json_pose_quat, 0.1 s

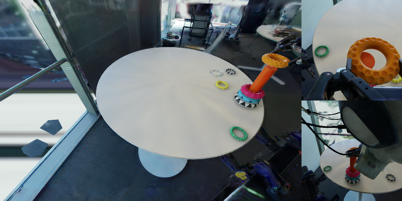R 424 -169 218, 28 78 -56, 94 -34 0, 75. Camera 279 494 462, 60 -34 -72, -50 -87 0
{"arm": {"position": [0.424, -0.169, 0.218], "rotation": [0.269, -0.723, -0.508, -0.384], "gripper": 0.075}}

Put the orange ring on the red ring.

{"arm": {"position": [0.416, -0.160, 0.216], "rotation": [0.265, -0.724, -0.511, -0.380], "gripper": 0.058}}
